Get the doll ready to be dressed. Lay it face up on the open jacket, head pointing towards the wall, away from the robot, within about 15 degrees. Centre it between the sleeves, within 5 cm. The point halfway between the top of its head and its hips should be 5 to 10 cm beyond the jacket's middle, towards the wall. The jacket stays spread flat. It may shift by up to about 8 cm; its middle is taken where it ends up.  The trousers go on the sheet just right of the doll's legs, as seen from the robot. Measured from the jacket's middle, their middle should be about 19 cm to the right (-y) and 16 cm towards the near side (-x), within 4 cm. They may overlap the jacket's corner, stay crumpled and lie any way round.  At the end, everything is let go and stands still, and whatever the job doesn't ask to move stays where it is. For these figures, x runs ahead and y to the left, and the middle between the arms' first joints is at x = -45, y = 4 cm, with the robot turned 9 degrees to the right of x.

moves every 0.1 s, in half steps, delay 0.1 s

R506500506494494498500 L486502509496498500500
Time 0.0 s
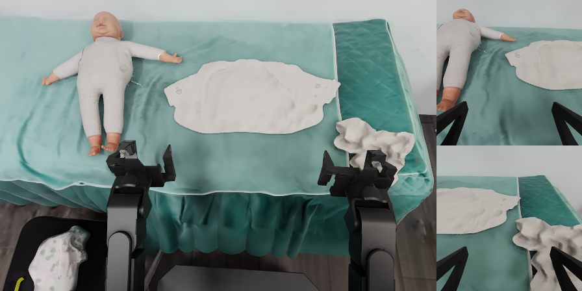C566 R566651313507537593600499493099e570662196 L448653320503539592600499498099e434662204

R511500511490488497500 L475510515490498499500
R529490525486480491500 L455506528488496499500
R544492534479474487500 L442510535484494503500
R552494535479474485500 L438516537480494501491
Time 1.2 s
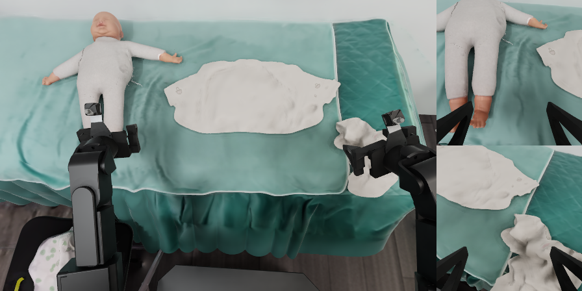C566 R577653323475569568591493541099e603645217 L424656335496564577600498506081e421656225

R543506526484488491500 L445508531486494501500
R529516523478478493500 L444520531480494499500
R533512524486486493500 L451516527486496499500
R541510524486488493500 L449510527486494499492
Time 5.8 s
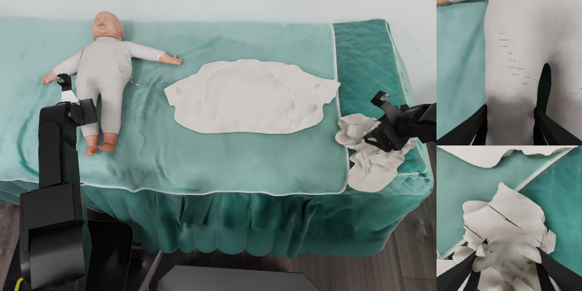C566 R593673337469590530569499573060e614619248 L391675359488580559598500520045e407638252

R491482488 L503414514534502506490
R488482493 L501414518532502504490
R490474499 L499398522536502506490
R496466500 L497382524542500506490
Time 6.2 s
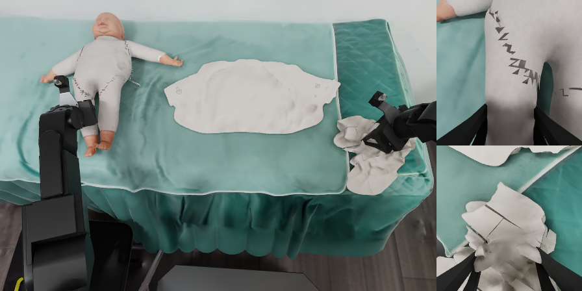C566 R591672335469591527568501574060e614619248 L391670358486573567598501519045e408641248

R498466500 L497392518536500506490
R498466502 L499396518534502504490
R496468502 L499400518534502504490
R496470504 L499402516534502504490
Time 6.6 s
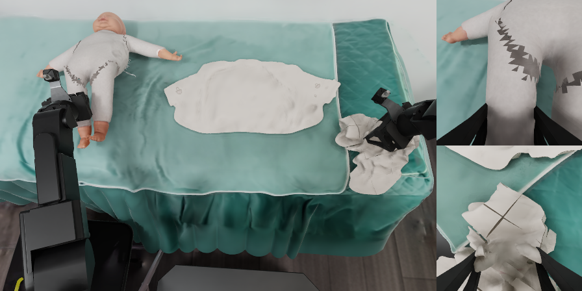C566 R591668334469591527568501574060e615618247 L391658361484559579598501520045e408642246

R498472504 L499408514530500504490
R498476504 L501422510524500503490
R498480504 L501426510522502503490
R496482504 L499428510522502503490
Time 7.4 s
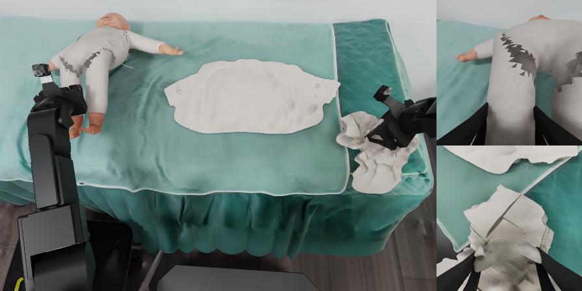C566 R591665335469591528567500574060e615618247 L391649362482547586598501519045e408643245

R500494500 L498428508520500503490
L498430508520500501490
L498436506516500501490
L498442506514502501490
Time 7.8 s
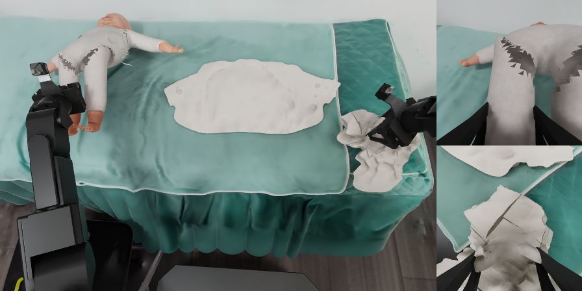C566 R591664335469591529567500574060e616618247 L391648362482545587598501519044e408643245

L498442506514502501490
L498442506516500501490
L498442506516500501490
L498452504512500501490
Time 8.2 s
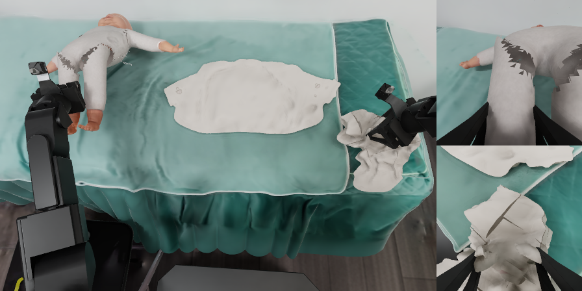C566 R591664335469591529567500574060e616618247 L391644363482542589598501519041e408643245

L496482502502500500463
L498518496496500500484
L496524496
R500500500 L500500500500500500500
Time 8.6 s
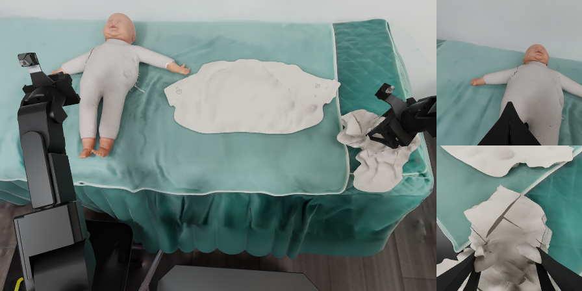C566 R591664335469591529567500574060e616618247 L391637364483536592598500519000e408643246

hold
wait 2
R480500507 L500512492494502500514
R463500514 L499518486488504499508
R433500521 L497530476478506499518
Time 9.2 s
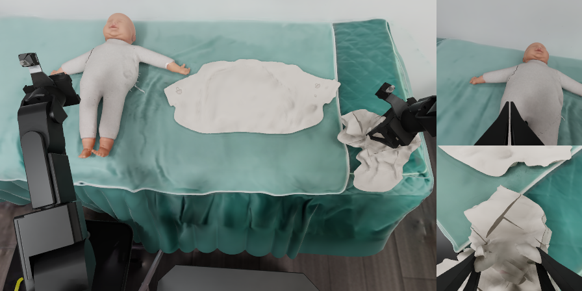C566 R591664335470591529569500573060e615618247 L392638363484539591598499518005e407642245

R411500527 L492540466470508500511
R395500531502494502490 L494542462468510500522
R403500531502494500490 L496540462470510500516
R439496521 L499524478484506501509
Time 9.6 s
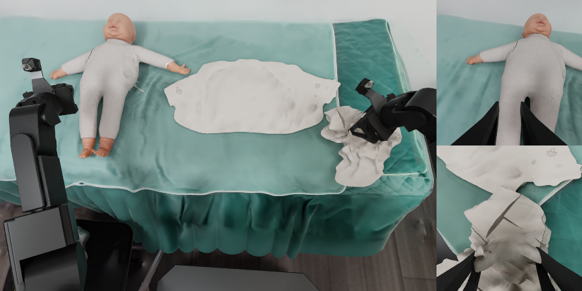C566 R577665339469591528569501572060e610621251 L391646357491559580599500512032e404641244

R447494525 L499528478482506501516
R451494531 L501536474476508501515
R445496529 L495530476480506501509
R455504526 L495532476480504499515
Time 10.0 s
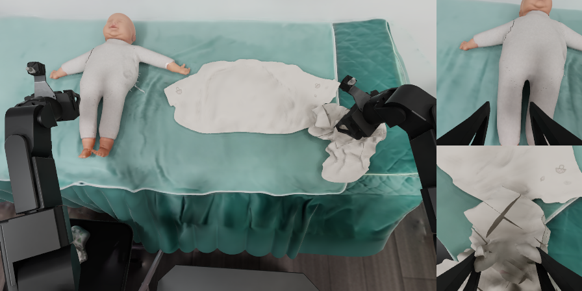C566 R569665343468590529568500573060e606622254 L391650353494568573600501507047e402640243

R481516523e485486527 L497538478478504499515
R491518520e487484525 L497536480482504501509
R491512518 L495530484486504501500
R491508514 L495520488490504501500
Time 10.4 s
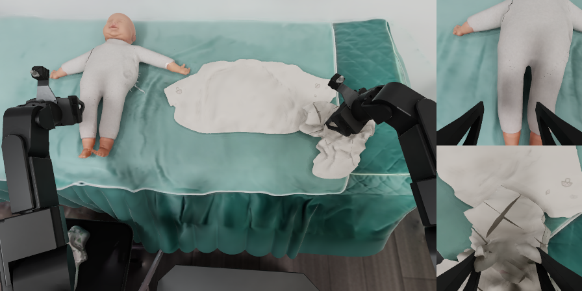C566 R568668345469590529568500573060e603621257 L391654350497575566600500504061e400639243

R487506517 L495522488490502501507
R487510517 L497520488490502501507
R489512519 L497520488490502499505
R489512517 L495520488490502499500
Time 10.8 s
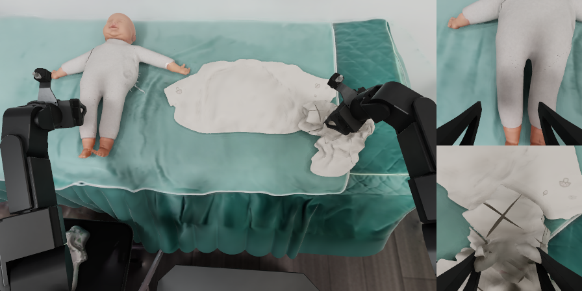C566 R567669347469590530568500573060e602621259 L392656348498578562600500503067e399638242

R491508514 L493518490490502501500
R491504510 L496512494494500502500
R490500508 L498508498
R488498509 L498506498
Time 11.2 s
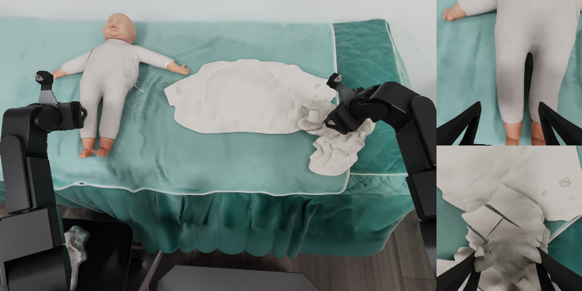C566 R568671348469590529569500573060e601620260 L391658347499581559600500502067e399638242

R488498509 L500506500
R488498509 L500506498
R488498507 L498506498
R494500502 L496504498
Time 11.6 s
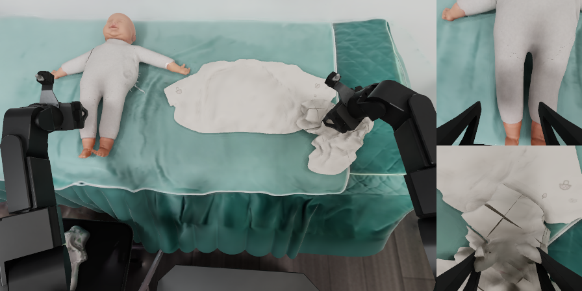C566 R566670349469590529568500573060e601620261 L391658347499581559600500502067e399638242

L496502498
L496502500
L498500500
hold
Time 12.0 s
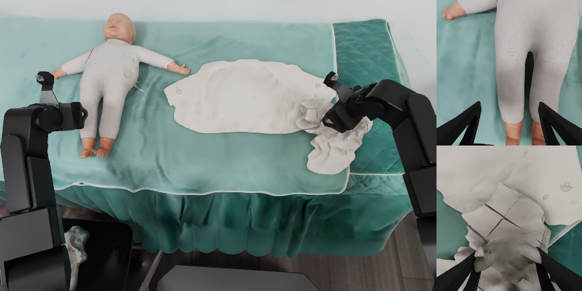C566 R566671349469590529568500573060e600620261 L391659347498581558600500502067e399638242

hold
hold
R500500500500500500540 L499518510500502500500
R500500500500500500540 L495538522500504500500
R500482500500500500536 L495564526
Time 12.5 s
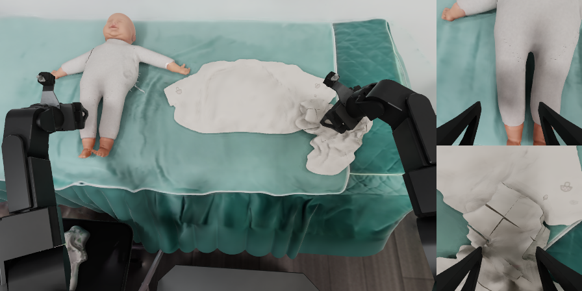C566 R566670349469590529568500573085e600620261 L391663348499581559600501500067e399637243

R500468500500500500516 L496564534
R496466502 L503544524
R500442504506498504500 L509540518
R504426500 L513536521
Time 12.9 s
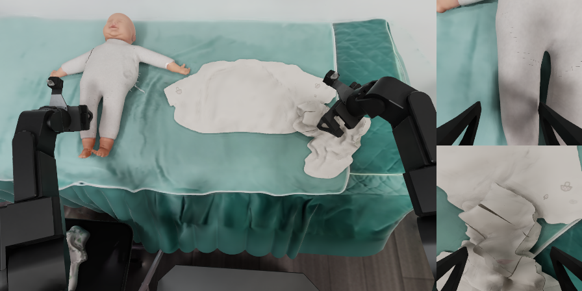C566 R566668348470592527567501574099e600619261 L388671353498581558600502501067e399635247

R502436504506500502500 L517530517
R516444497506502502500 L521534511496502494500
R525454487 L523536511498502496500
R527456485 L516536507
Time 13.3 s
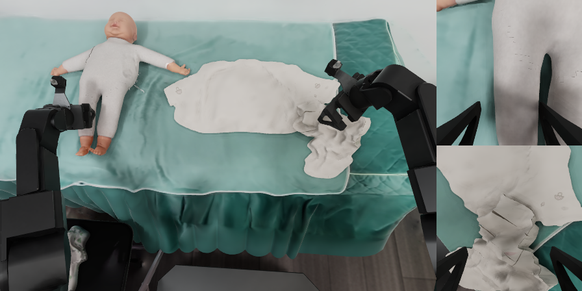C566 R564658348469591527567501574099e602618261 L388674356498581559600502500067e399634250

R521466485e537480482 L517520511
R515474485e535476484 L519506511500502496460
R523484483502498494500 L518502509500502496460
R515476489 L516500507500502496460
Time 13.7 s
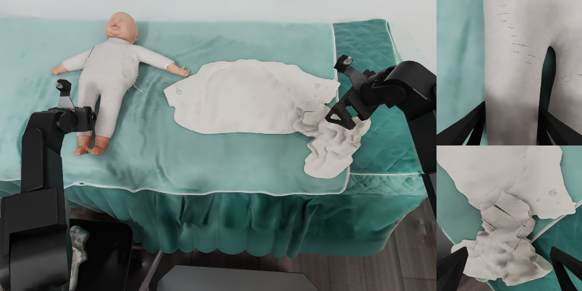C566 R567653345469591528568501574099e606616259 L388678356498582558600502500043e400634251

R509476490 L514500507500502496460
R511476489e527474489 L514500507502500496460
R515478489e533470488 L514500507502500498460
R523482489 L514502505
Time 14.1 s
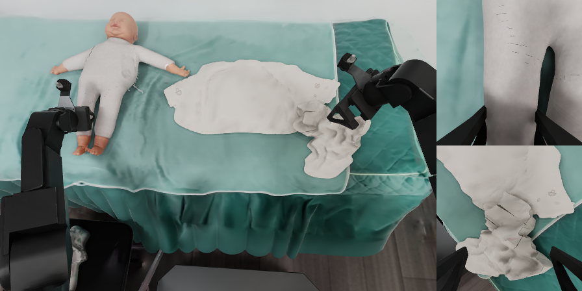C566 R567650344468591528567501574099e608614258 L388678356498582558600502500043e400633251

R512486493 L514502505
R504490494 L512502505
R504492494 L512500503
R504492494 L510500501
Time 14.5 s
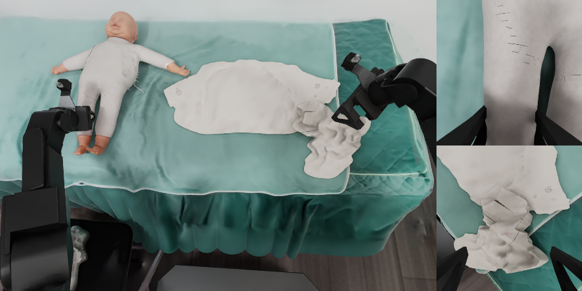C566 R569649344469591528568500574099e611612258 L389678357499582558600501501043e400633251

R506494494 L508500502
R506494496 L506500502
R508496496 L506500502
R504498498 L504500500
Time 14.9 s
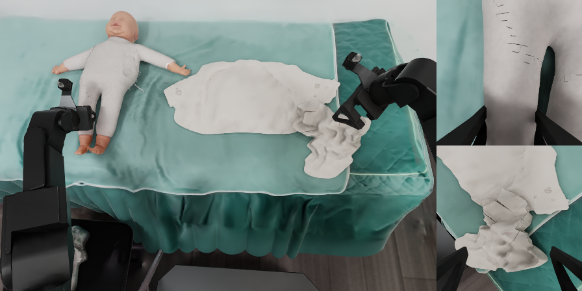C566 R569648343469591529567500574099e611612257 L389678357499581558600501501043e401634252

R502500498
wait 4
L500482502508500500490
L500462506516500499490
L499430510528500501490
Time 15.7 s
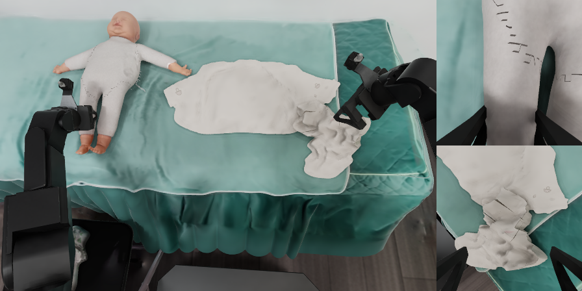C566 R569648343469590529567500574099e611611257 L391677357500580560600500500043e401635250

L489400515540500502490
L483380519546498502490
L479364523548498502490
L477362521548496504490
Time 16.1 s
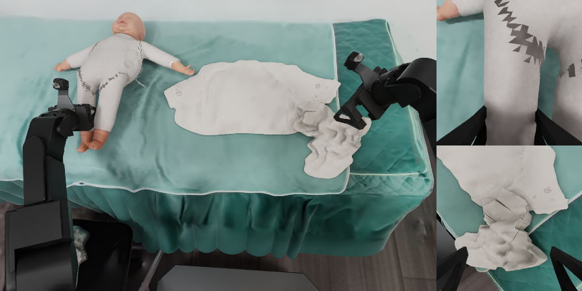C566 R569648343469590529567500574099e611611257 L393668358502568574600499499043e401639245

L477364517548496504490
L477372515544496504490
L479378515540498502490
L478408509528498503490
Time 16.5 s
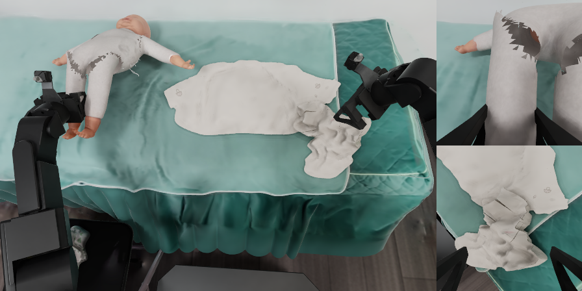C566 R569648343469590529567500574099e611611257 L393650361501546589600500499043e401640242

L478434505516496503490
L476448503512496503490
L476446505512496503490
L476448503512496503490
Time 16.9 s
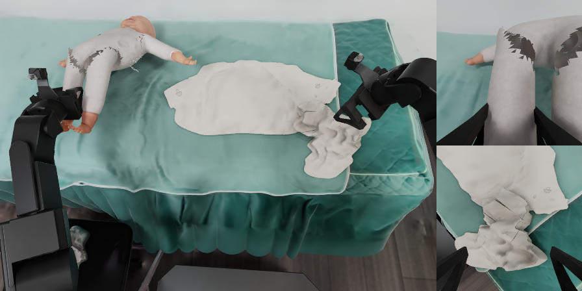C566 R569648343469590529567500574099e611611257 L393649361502544590600499499042e401640241

L476448503512496503490
L482454505510498501490
L484466503506498502490
L486476503
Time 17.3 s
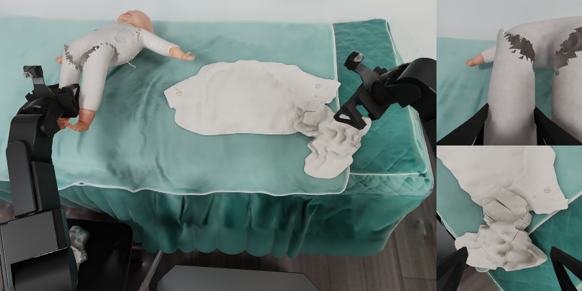C566 R569648343469590529567500574099e611611257 L392645361501541591600500499042e401640241

L492482504
L496486504
L498490504
L498496500
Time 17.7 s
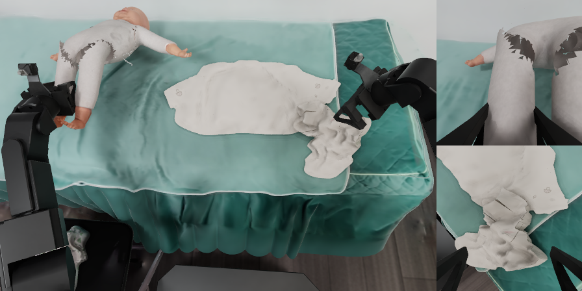C566 R569648343469590529567500574099e611611257 L391643361500540592600500500042e400640241

hold
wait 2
L526500497
L554500493
L584504492500500500490
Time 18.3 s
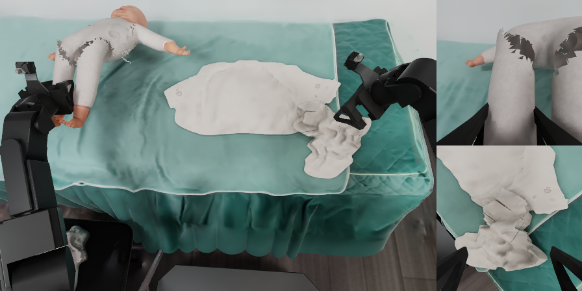C566 R569648343469590529567500574099e611611257 L391639361497538592600501503042e402641241

L606520491
L610526488496502498490
L576524490
L570516490
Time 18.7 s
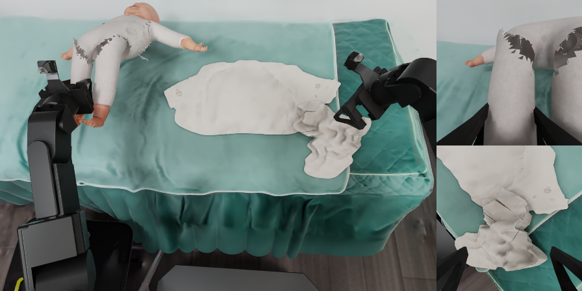C566 R569648343469590529567500574099e611611257 L405640360497539592600500503042e409645241

L575512488498500502490
L593514487
L588520492498506498490
L590520489498506498490
